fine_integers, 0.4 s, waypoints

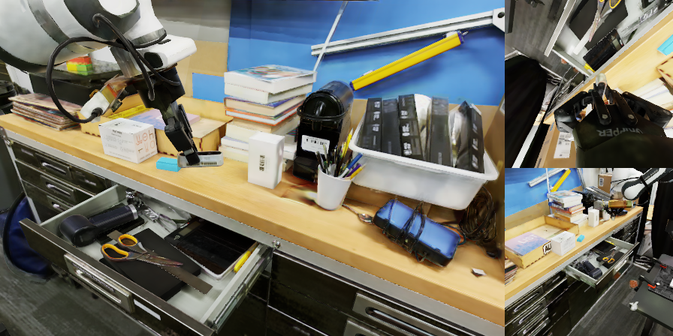R 545 -28 487, 22 -25 -94, 74 67 0, 21. Camera 175 -380 730, 76 45 -47, 52 -85 4
54547,-2817,48660,11454,25867,-1965,2115

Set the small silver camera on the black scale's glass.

52193,-6869,34023,4184,27665,-748,0
